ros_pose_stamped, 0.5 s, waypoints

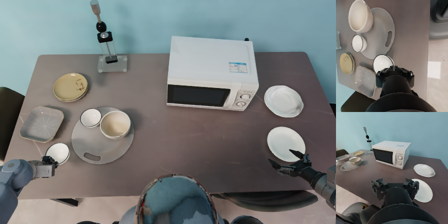R 294 -454 254, 73 31 -60, 37 -93 -4, 103. L 326 518 57, 38 0 -93, -93 1 -38, 7. Camera 15 19 1121, 48 -3 -87, -2 -100 2
right_pose: {position: {x: 0.2944, y: -0.4538, z: 0.2541}, orientation: {x: -0.881, y: -0.160, z: -0.434, w: 0.099}}
right_gripper: {position: 0.1032}
left_pose: {position: {x: 0.3260, y: 0.5184, z: 0.0573}, orientation: {x: -0.691, y: 0.697, z: -0.137, w: 0.136}}
left_gripper: {position: 0.0068}

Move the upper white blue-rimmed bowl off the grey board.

left_pose: {position: {x: 0.2903, y: 0.5786, z: 0.0534}, orientation: {x: -0.695, y: 0.693, z: -0.134, w: 0.138}}
left_gripper: {position: 0.0000}
